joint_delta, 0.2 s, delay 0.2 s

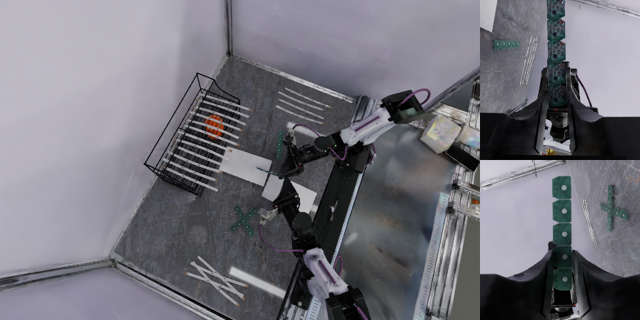R joints 44 78 22 44 3 101, 264 -12 174, 73 65 -21, -28 0 -96, 24. L joints -48 70 18 41 -5 -100, 233 16 183, 71 -67 -20, 26 -2 97, 23. Camera 305 291 1142, 12 -28 -95, -91 -42 1

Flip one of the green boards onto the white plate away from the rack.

R498497501491498498526 L501500501500501501477
